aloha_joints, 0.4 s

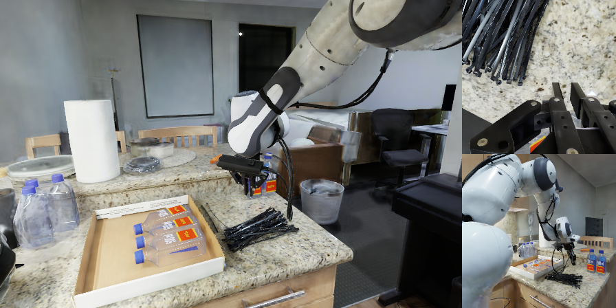R joints 5 33 -2 -100 -15 144 68, 717 15 91, 21 -16 -96, 77 64 6, 16. Camera 10 431 438, 87 -43 -25, -44 -90 -1
[0.093, 0.571, -0.038, -1.744, -0.265, 2.510, 1.181, 0.18]

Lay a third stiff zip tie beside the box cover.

[0.083, 0.470, -0.082, -1.849, -0.141, 2.399, 1.383, 0.18]
